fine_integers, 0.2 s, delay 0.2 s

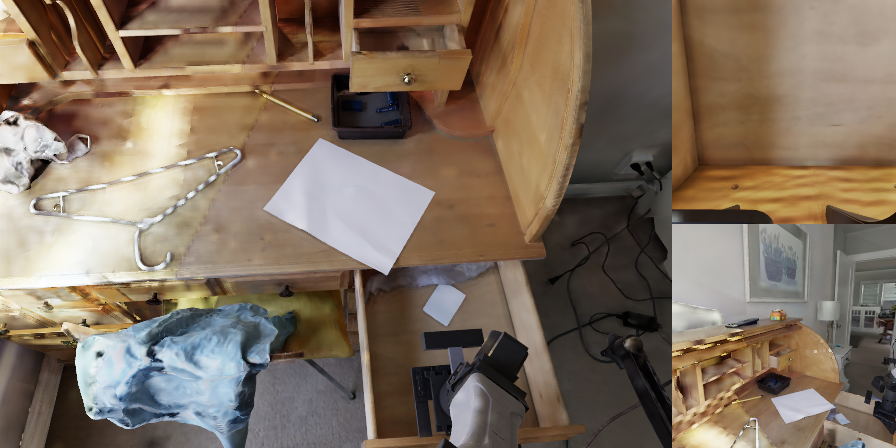R 196 -203 118, 12 -1 -99, 0 -100 1, 74. Camera 156 -11 912, 48 -3 -87, -6 -100 0
19619,-20259,11838,31297,26,1841,7392

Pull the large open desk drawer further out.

20767,-20288,11656,31311,-61,1671,7394
